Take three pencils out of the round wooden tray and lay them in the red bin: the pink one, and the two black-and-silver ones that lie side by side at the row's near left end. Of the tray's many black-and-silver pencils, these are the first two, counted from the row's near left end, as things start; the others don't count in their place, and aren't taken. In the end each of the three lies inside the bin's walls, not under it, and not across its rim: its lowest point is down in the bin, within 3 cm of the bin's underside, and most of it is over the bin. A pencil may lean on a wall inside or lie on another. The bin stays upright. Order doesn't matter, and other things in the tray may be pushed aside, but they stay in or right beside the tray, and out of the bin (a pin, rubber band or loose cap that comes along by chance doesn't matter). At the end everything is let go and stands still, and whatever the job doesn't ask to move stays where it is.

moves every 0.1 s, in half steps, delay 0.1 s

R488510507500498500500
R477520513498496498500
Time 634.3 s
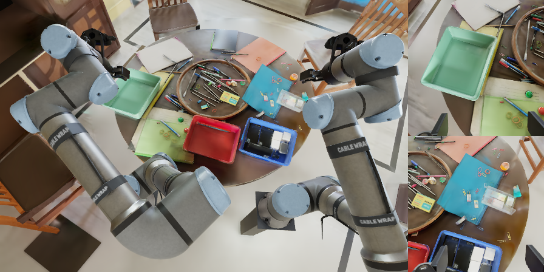C562 R600659386501587550600502495088 L417663393502589546600500496087

R453540528496490498491
R434556539494486496491
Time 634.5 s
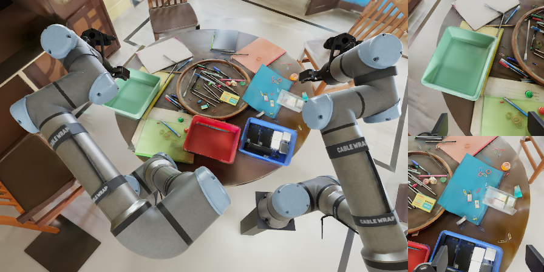C562 R598660387501587550600501496088 L417663393502589546600500496087

R405578557490478495482
R383596568486470493482
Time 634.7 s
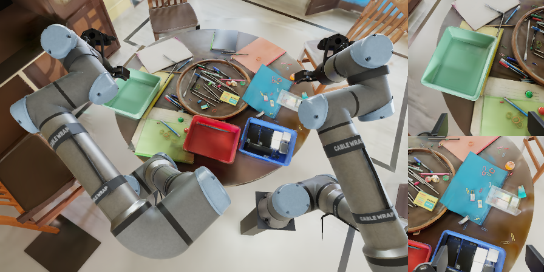C562 R595663389500587549600501499083 L417663393502589546600500496087

R366612579481460489481
R354622586477454487482
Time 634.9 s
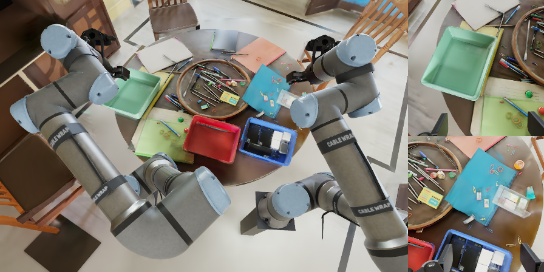C562 R588668393499589546600499504074 L417663393502589546600500496087

R346630588475446485480
R342632590473442485481
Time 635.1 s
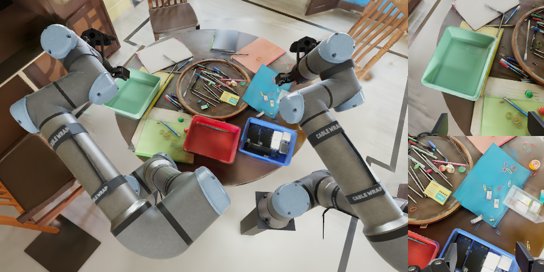C562 R580675399497591542599497514065 L417663393502589546600500496087

R340634590471440485480
R338634590469438486482
